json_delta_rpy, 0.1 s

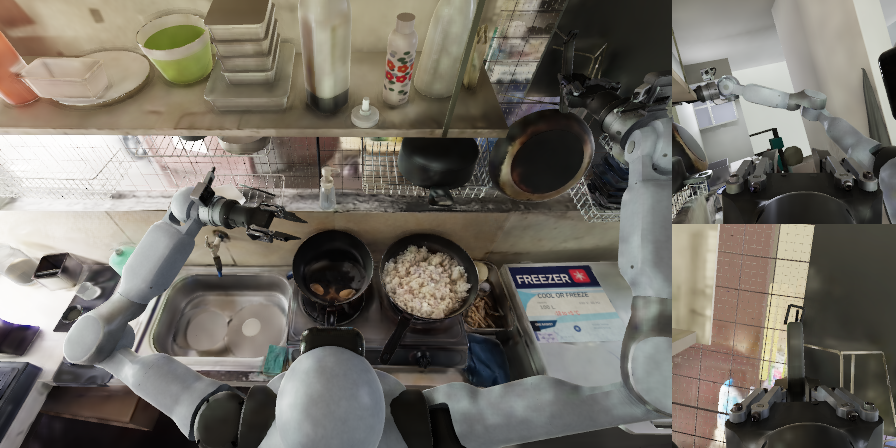R 629 -515 830, 99 9 -5, 9 -98 15, 19. L 336 80 639, -34 -93 10, -92 31 -24, 39. Camera -98 -18 1174, 64 3 -76, 2 -100 -2

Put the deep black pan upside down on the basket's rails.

{"right": {"grip": 0.00}, "left": {"grip": 0.45}}
